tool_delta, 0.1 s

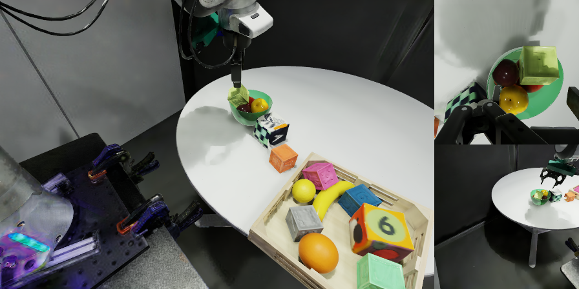R 61 301 621, 9 96 25, 12 -26 96, 75. Camera 488, -1 69 73, 100 1 0

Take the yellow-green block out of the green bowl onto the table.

R497512520498500503499
